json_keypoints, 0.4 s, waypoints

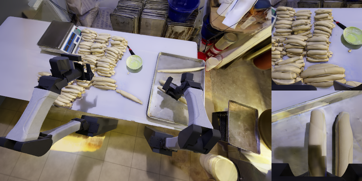R 357 -319 97, 16 21 -96, 94 -34 8, 37. L 339 307 231, 74 0 -68, 1 -100 0, 74. Camera 113 -75 794, 30 7 -95, 21 -98 -1
{"right": {"points": [338.1, -344.5, 212.9, 330.0, -309.6, 94.8, 383.9, -329.0, 99.4]}, "left": {"points": [250.2, 306.3, 311.7, 339.1, 259.8, 230.8, 338.3, 353.8, 230.6]}}

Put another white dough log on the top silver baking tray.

{"right": {"points": [346.3, -364.1, 194.8, 336.5, -328.9, 77.3, 388.5, -346.5, 80.5]}, "left": {"points": [250.3, 306.3, 311.8, 339.1, 259.8, 230.8, 338.3, 353.8, 230.6]}}
